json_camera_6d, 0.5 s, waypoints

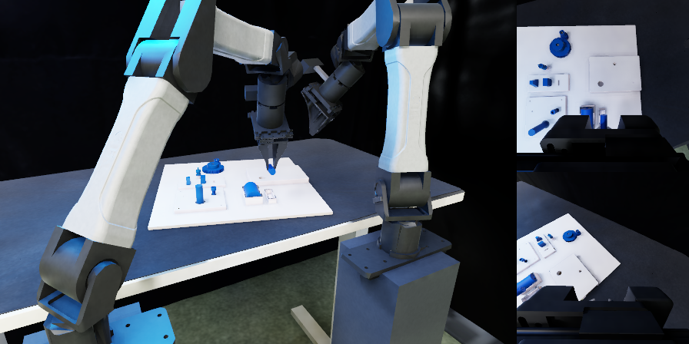R 156 -113 931, -55 58 60, 55 -29 78, 26. L 28 -15 771, -3 72 70, 99 -7 11, 11. Camera 344, -1 -94 -35
{"right": {"position": [0.156, -0.113, 0.931], "rotation": [-0.629, -0.762, 0.156, 0.549, -0.293, 0.783], "gripper": 0.026}, "left": {"position": [0.028, -0.015, 0.771], "rotation": [-0.131, -0.694, 0.708, 0.991, -0.071, 0.114], "gripper": 0.011}}

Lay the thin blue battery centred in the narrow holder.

{"right": {"position": [0.156, -0.113, 0.931], "rotation": [-0.628, -0.762, 0.155, 0.550, -0.294, 0.782], "gripper": 0.026}, "left": {"position": [0.030, 0.010, 0.777], "rotation": [-0.158, -0.696, 0.701, 0.987, -0.087, 0.136], "gripper": 0.000}}
